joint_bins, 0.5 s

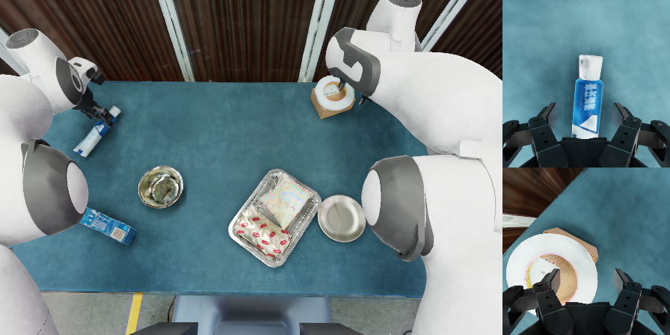R joints 0 47 -7 -79 6 127 -10, 739 -319 93, 3 0 -100, -69 -72 -2, 64. L joints 7 49 14 -85 -15 132 7, 681 466 44, 0 -1 -100, -44 -90 1, 66. Camera 199 -19 834, 37 1 -93, 0 -100 -1

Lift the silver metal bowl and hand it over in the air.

115 54 157 29 148 155 56 149 121 69 127 45 105 136 111 150
